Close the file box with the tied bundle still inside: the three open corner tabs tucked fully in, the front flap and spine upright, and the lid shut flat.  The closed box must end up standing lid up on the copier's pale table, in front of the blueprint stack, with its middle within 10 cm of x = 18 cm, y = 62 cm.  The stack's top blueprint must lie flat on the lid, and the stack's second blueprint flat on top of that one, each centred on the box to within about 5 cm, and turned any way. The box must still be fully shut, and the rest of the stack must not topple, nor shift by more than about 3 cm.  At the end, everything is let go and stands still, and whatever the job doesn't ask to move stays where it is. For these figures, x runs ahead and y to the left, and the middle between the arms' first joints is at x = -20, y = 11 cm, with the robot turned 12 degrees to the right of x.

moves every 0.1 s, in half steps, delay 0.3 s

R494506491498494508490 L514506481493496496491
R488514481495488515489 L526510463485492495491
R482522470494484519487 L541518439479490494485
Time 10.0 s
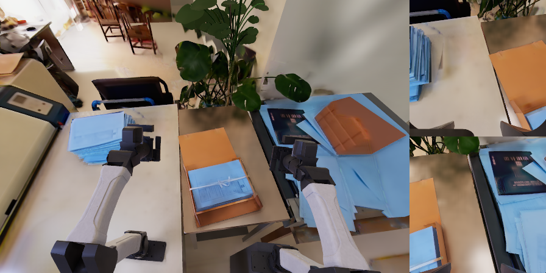C552 R584666342508569572599500489075 L442664354504569572600500494073

R474534458490482520493 L548524418475488493500
R468548450488480520500 L544532407475486495494
R471552455484482517506 L525534421476484497506
R473556455482482517488 L519548420472482498488
R473558453482482517491 L520560414467482501489
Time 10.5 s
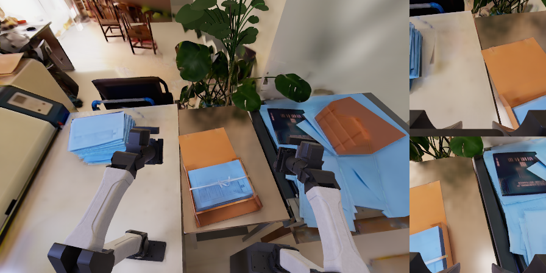C552 R583665339499567574599508494056 L452663347508571570600495494055

R469564444482480519500 L531568402465482501500
R473556452485484515500 L520558416469486502500
R473554453484484517488 L515556419471482502489
R473556455484482517490 L515556419471480504489
R472564449484482519500 L526562407471482504500
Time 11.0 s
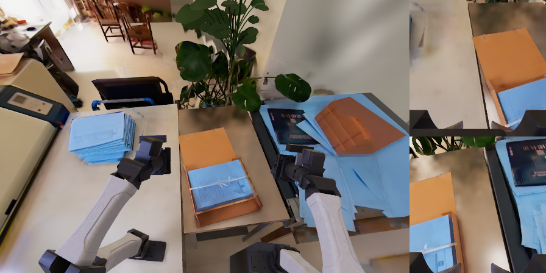C552 R580671334488569571599516501043 L461667334510577563599490496045

R476556456484484517505 L514554421473484504500
R476554458486484518489 L508554424474480505489
R475554462486482518490 L510556424474480505489
R473564455486480519500 L520564412472482506500
R475556462487484516505 L509556428476484507500
